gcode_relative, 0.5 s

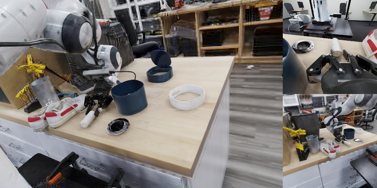R 421 185 19, -91 -17 -37, -18 98 0, 42. Camera -24 -415 431, 72 52 -47, 48 -85 -21

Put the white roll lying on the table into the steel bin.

G91 G1 X0.0 Y0.0 Z0.0 A0.0 B0.0 C0.0 S43.2
